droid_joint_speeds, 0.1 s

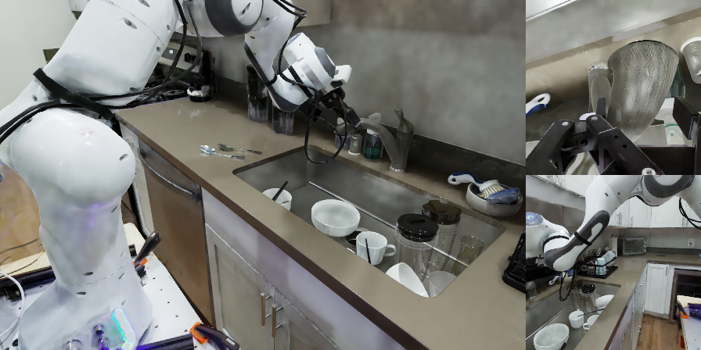R joints 14 43 -1 -85 -52 152 79, 818 152 159, 59 -25 -77, 38 92 0, 65. Camera -27 -498 526, 52 71 -47, 80 -60 -2

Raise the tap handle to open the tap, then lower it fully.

[0.00, -0.02, 0.00, -0.02, 0.00, 0.00, 0.01, 0.26]
